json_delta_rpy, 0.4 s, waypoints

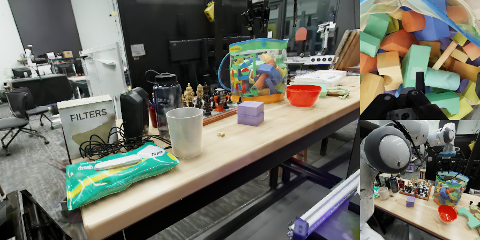R 591 -255 336, -4 -14 -99, 26 95 -15, 53. Camera -64 609 271, 81 -49 -32, -54 -84 -8

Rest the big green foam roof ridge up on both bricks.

{"arm": {"position": {"x": 27.6, "y": -60.2, "z": -57.2}, "rotation": {"roll": -3.7, "pitch": 1.6, "yaw": -9.5}}}
